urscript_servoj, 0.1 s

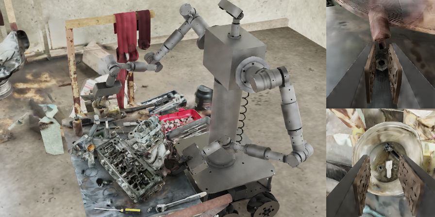R joints 139 -96 -88 -71 -14 110 94, 575 -363 136, 21 -48 -85, -98 -17 -14, 29. L joints 98 91 -32 -96 65 57 -96, 354 235 23, 86 -8 -50, -10 -100 0, 12. Camera 869 1469 1317, -29 -77 -56, -94 35 0
servoj([2.4311, -1.6759, -1.5430, -1.2406, -0.2446, 1.9116, 1.6404]) # right
rq_move(161) # right
servoj([1.7176, 1.5821, -0.5672, -1.6775, 1.1346, 0.9900, -1.6727]) # left
rq_move(217) # left

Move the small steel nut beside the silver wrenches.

rq_move(165) # right
servoj([1.7683, 1.5343, -0.5611, -1.8673, 0.9942, 1.0014, -1.4842]) # left
rq_move(255) # left
